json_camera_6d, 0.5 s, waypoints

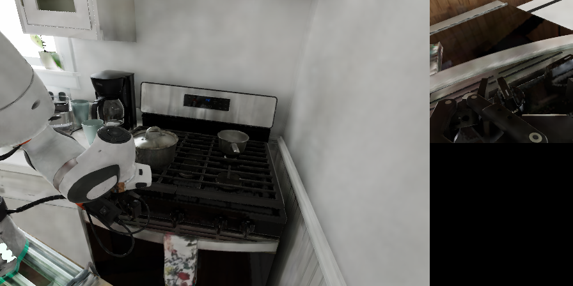R -312 222 691, -26 71 65, -85 -49 20, 88. Camera 525, 9 -90 -42
{"arm": {"position": [-0.312, 0.222, 0.691], "rotation": [-0.463, 0.502, -0.730, -0.847, -0.494, 0.197], "gripper": 0.088}}

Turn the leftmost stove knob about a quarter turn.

{"arm": {"position": [-0.303, 0.226, 0.686], "rotation": [-0.484, 0.480, -0.732, -0.836, -0.500, 0.225], "gripper": 0.088}}
